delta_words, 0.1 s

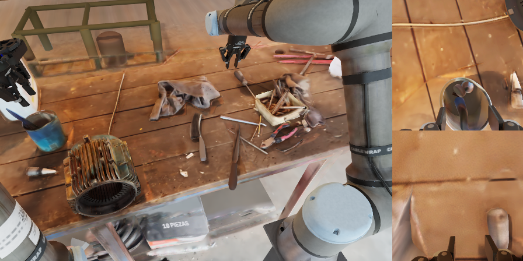R 159 631 972, -7 100 5, 96 5 28, 38. L -520 509 600, 21 98 1, 5 0 -100, 52. Camera 715, 0 74 67, 100 0 0

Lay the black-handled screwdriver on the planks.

R right 51 down 9 away 5 tipnear 3 ccw 3 tipright 4 close 1 L right 0 open 1
